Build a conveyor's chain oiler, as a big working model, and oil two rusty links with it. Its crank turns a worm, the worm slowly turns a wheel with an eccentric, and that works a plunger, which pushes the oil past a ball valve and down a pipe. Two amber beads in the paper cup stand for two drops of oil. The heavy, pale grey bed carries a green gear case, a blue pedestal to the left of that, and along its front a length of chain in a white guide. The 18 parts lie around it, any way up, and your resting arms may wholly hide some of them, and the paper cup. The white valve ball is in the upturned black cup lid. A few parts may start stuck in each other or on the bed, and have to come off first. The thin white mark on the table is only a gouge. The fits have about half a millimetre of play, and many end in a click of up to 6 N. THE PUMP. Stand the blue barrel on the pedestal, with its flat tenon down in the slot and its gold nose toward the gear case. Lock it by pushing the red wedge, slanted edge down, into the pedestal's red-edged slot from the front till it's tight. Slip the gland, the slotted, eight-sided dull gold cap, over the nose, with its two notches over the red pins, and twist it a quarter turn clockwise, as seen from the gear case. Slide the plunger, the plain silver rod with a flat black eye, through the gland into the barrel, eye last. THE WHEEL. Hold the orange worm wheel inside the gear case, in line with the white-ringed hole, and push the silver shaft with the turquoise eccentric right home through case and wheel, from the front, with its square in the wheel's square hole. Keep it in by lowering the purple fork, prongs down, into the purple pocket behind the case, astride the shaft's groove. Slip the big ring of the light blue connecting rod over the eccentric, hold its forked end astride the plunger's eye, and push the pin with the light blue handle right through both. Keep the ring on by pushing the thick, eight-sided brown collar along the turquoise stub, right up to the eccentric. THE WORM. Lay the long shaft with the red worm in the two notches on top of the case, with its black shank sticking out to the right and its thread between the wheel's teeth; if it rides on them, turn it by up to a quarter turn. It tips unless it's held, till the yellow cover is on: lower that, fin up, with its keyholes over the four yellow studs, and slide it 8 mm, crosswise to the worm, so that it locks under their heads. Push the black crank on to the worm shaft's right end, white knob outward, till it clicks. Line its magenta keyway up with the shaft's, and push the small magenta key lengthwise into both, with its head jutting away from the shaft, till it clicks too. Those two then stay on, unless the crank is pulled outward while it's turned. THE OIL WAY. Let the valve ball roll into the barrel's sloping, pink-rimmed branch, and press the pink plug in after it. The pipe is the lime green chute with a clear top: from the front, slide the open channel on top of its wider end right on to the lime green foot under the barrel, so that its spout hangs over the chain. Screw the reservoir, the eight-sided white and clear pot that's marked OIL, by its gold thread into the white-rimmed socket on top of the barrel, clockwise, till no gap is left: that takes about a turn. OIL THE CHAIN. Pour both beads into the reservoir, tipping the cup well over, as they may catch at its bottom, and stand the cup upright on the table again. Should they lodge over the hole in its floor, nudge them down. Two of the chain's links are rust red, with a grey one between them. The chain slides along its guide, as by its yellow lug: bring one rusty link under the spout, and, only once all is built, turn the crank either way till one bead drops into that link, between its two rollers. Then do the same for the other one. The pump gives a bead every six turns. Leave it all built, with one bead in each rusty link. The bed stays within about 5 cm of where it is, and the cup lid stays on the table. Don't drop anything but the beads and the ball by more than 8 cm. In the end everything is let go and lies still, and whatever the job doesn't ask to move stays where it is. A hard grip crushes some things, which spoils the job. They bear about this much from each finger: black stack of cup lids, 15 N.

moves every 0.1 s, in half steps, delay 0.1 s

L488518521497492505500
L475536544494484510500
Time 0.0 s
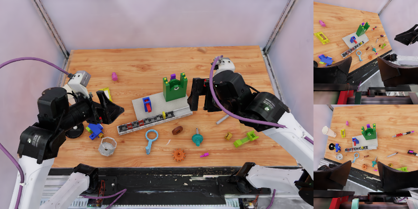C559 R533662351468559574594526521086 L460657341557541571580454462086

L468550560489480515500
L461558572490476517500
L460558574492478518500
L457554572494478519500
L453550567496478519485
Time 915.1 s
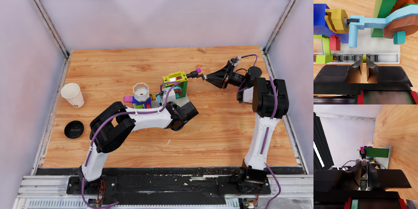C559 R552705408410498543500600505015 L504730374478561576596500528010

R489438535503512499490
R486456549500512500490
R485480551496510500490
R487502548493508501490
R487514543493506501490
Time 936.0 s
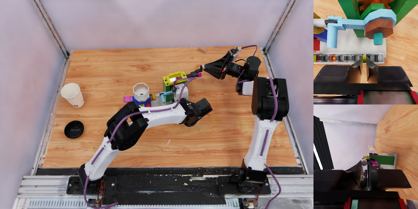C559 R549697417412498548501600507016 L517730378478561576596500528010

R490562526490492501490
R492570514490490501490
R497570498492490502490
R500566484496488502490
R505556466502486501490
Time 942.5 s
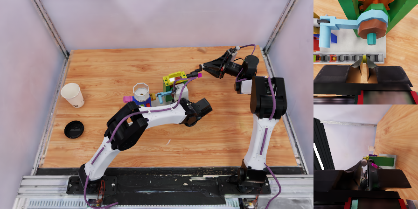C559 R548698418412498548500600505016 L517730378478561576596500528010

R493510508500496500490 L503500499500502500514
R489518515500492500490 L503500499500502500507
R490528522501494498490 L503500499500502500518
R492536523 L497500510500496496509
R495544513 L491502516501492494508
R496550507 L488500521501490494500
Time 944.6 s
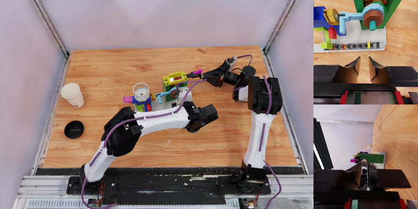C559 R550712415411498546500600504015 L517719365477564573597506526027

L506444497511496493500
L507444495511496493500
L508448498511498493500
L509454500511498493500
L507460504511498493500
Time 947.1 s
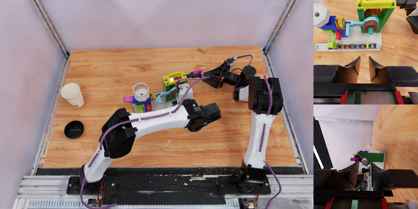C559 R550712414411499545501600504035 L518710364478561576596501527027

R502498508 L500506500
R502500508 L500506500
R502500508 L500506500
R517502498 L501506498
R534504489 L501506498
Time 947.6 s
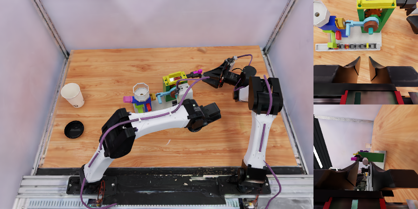C559 R549712414410498544501600506036 L518710364478561576596501527027

R551506478 L500504500
R561510470 L500506500
R555510467 L500504500
R534506473 L500504500
R524504474496494500500
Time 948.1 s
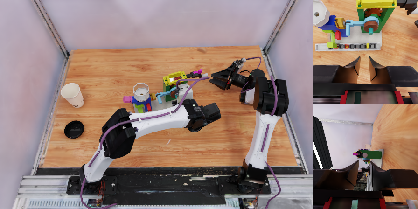C559 R559712412412497548501600506036 L518711364478561576596501527027

R518504476496494500500
R521506475494496499500
R522504478
R521500480
R517498482
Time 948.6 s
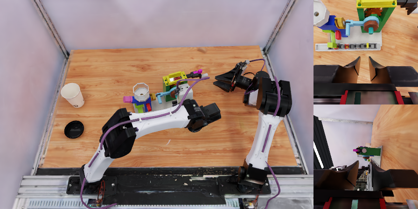C559 R563713409412498547501600505036 L518711364478561576596501527027

R517496482
R517494482
R513494485
R507492488
R501492489
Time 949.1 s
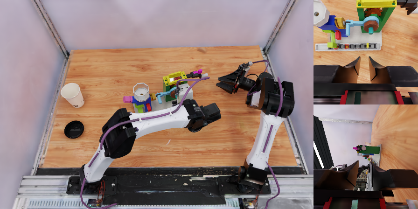C559 R566714408412499547501600505036 L518711364478561576596501527027

R500492491
R499492493
R499492493
R499492493
R500494496
hold
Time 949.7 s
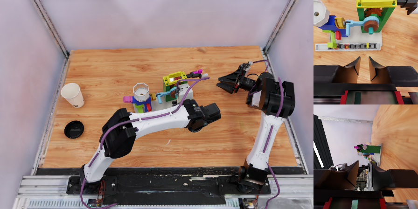C559 R566713407411498546501600505036 L518711364478561576596501527027

hold
R502504501
R502504501
R500504500
R500504500
hold
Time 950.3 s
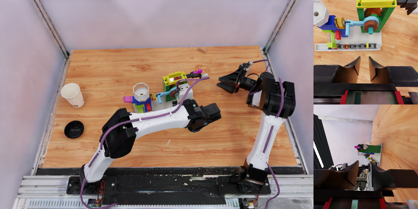C559 R566712406411499546501600505036 L518711364478561576596501527027

hold
hold
R486490508499500502464
R473480515502500501464
R461468520502500501476
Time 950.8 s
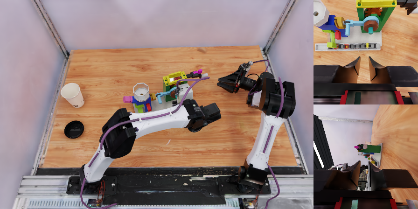C559 R566712406411499546501600504012 L518711364478561576596501527027

R453458526
R446446531
R448444535507502499500
R454454536507504499500
R460464539510504499500
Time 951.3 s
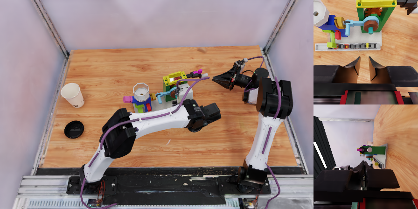C559 R559708408410499544499600501000 L518711364478561576596501527027

R462470538510504499500
R466474536511504497500
R470476533511502497500
R478478527511502497500
R479476525513502498500
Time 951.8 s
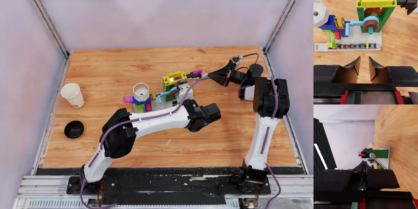C559 R554706412411499545499600499000 L518711364478561576596501527027

R477478524514502496500
R472478525514502496500
R469476526514502496500
R476478523514502496500
R482478520514502496500
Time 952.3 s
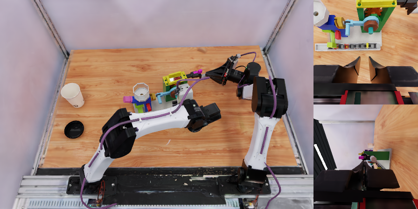C559 R551705413411500545499600499000 L518711364478561576596501527027

R487478518515502497500
R490476517515502497500
R488476516515500497500
R488476516515500497500
R489480515513500498500
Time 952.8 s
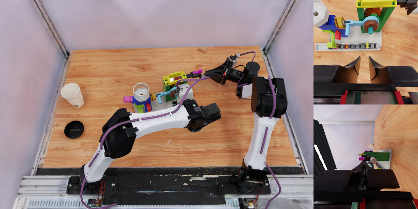C559 R551704415411499546499600501000 L518711364478561576596501527027

R492490507510500499500
R496496502
hold
hold
hold
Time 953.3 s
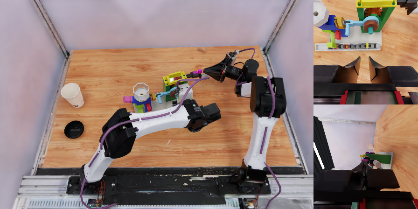C559 R549702416411498546500600505000 L518711364478561576596501527027

hold
R502504501
R502504501
R502504501
R500506500
R500506500
R498506499
R496508500
R493508501
R491510500
R488510498
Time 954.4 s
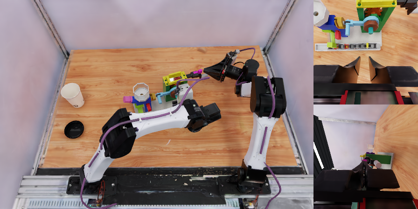C559 R549702416411497546500600506000 L518711364478561576596501527027

R484510496
R483510493497498501500
R483512490496496500500
R484512488496494500500
R483514486496494500500
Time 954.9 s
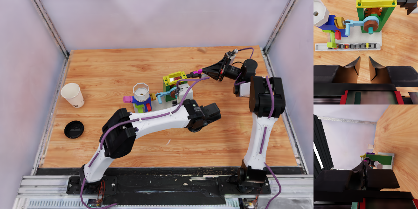C559 R548702416411497545500600507000 L518711364478561576596501527027

R479514481496490500500
R473514478496488500500
R473516475496486500500
R472516473494486499500
R467516470494484499500
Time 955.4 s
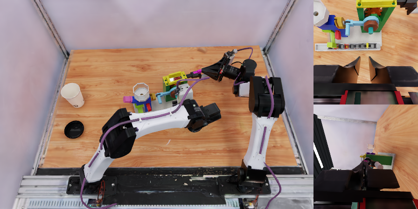C559 R547702416411497545500600507000 L518711364478561576596501527027

R462518465494480499500
R462518465494480499500
R464516466494482499500
R476516477494488499500
R487514486494494499500
R489514487494494499500
R497514494493498501500
R505512498493502501500
R507512499493504501500
R513512498493502501500
R519512499493502501500
R522512498493500501500
R523512497493500501500
R527512497493500501500
R527512497493500501500
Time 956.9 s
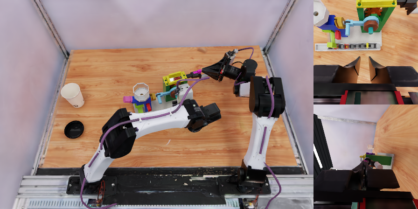C559 R548702416411497546501600508000 L518711364478561576596501527027

R522512498493498501500
R514512496493498501500
R509512496493496501500
R509514496492498502500
R509514496492498502500
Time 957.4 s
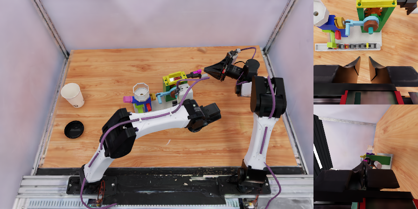C559 R550701416412497547501600509000 L518711364478561576596501527027

R509514496492498502500
R507512495492498502500
R506508497495498502500
R502504497
hold
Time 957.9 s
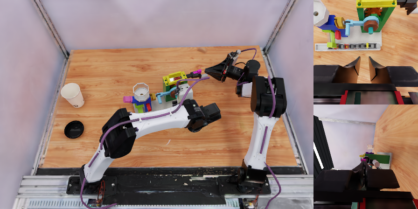C559 R551703416411497546500600506000 L518711364478561576596501527027

hold
hold
hold
R517502491
R535502483
R550504476500500500540
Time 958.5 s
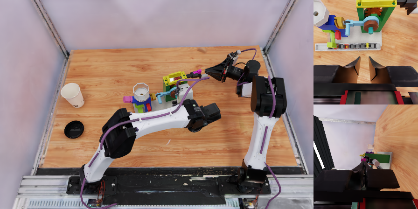C559 R552703416411498545500600505000 L518711364478561576596501527027

R553506470498500499540
R542508466498500499534
R521506471
R513500473
R511496476
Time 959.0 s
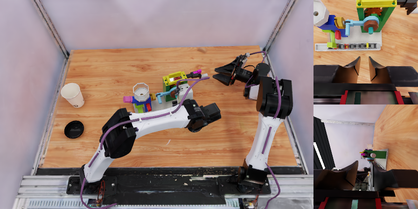C559 R561704413412498547500600505040 L518711364478561576596501527027

R513496477
R517496478
R516494479
R515496478
R514496480
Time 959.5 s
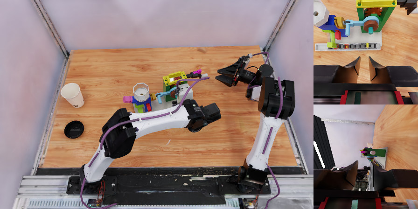C559 R564704411411498546500600505040 L518711364478561576596501527027

R508496482
R502496485
R498496487
R495496488
R497496489
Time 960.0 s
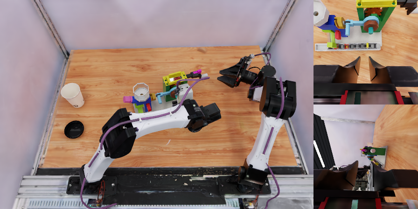C559 R566704410411498545500600506040 L518711364478561576596501527027

R497496489
R498494492
R498490495
R499486497
R498486499
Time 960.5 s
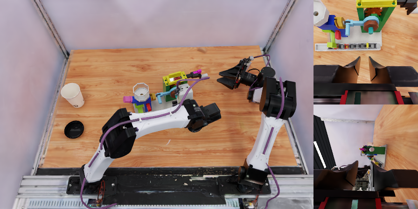C559 R566705408411498545500600503040 L518711364478561576596501527027

R500490500
R500496500
hold
hold
hold
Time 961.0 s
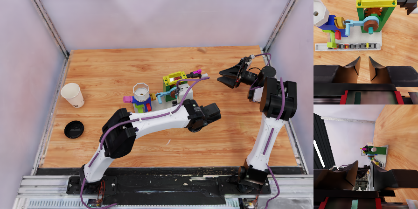C559 R566703408411498545500600506040 L518711364478561576596501527027

hold
hold
hold
hold
hold
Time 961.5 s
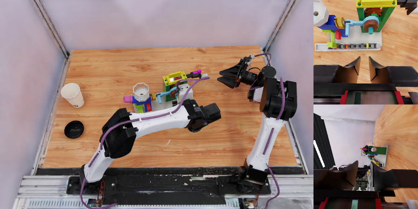C559 R566703408411498545500600506040 L518711364478561576596501527027

hold
hold
hold
hold
hold
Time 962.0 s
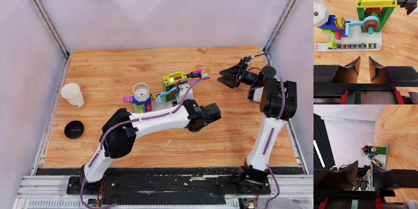C559 R566704408411498545500600506040 L518711364478561576596501527027

done
